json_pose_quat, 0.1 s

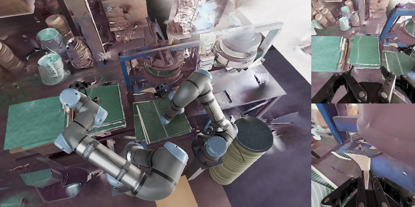R 647 -98 -3, 69 27 -67, 37 -93 0, 20. L 375 373 425, 47 0 -88, 1 -100 1, 88. Camera -231 138 1261, 52 -13 -85, -26 -97 0
{"right": {"position": [0.647, -0.098, -0.003], "rotation": [0.077, -0.897, -0.170, -0.401], "gripper": 0.020}, "left": {"position": [0.375, 0.373, 0.425], "rotation": [0.003, 0.971, 0.007, 0.240], "gripper": 0.088}}

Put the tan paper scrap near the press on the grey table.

{"right": {"position": [0.602, -0.117, 0.038], "rotation": [0.077, -0.896, -0.169, -0.403], "gripper": 0.000}}
